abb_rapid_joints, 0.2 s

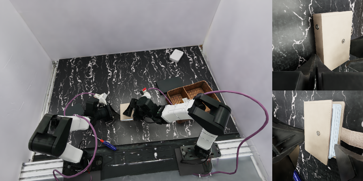R joints 53 97 39 21 4 62, 244 42 43, 54 58 -61, 3 -74 -68, 66. L joints -19 88 22 23 30 -37, 252 113 15, 44 -68 -59, -9 -69 72, 0. Camera -143 26 891, 54 -4 -84, -10 -99 -2
T_ROB_R: MoveAbsJ [52.8,97.5,39.4,20.8,4.5,62.4], vmax, fine, tool0;
T_ROB_R: g_MoveTo 65.9;
T_ROB_L: MoveAbsJ [-18.9,88.2,22.0,22.8,29.5,-36.8], vmax, fine, tool0;
T_ROB_L: g_MoveTo 0.0;

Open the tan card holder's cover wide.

T_ROB_R: MoveAbsJ [53.1,97.7,39.7,21.5,4.1,62.7], vmax, fine, tool0;
T_ROB_R: g_MoveTo 66.3;
T_ROB_L: MoveAbsJ [-18.9,88.2,22.1,22.7,29.9,-36.9], vmax, fine, tool0;
